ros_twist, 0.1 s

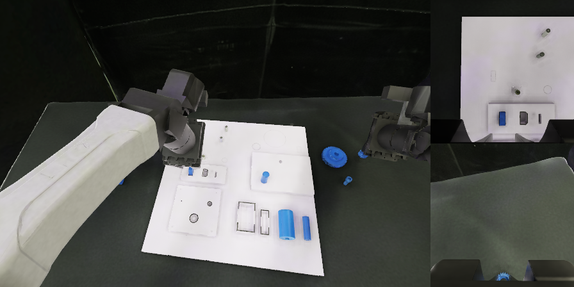R 457 -412 45, 64 -24 -73, -34 -94 1, 12. L 442 41 67, 37 -8 -92, -20 -98 1, 30. Camera 182 -21 533, 57 -1 -82, -7 -100 -4

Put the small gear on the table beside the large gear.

right_twist: {linear: {x: 0.000, y: 0.000, z: 0.000}, angular: {x: 0.00, y: 0.00, z: 0.00}}
right_gripper: {position: 0.000}
left_twist: {linear: {x: -0.002, y: -0.002, z: 0.003}, angular: {x: 0.00, y: 0.00, z: 0.00}}
left_gripper: {position: 0.030}
